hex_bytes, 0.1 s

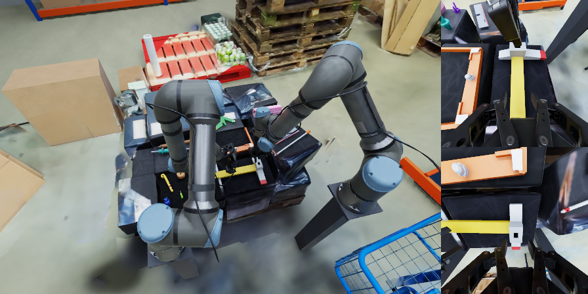R 225 1063 718, 6 95 -30, 98 0 20, 52. L 63 1084 681, 49 87 10, 22 -1 -97, 60. Camera 1146, -1 79 61, 100 1 0

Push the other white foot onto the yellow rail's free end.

800800800800800800689800800800800800800515
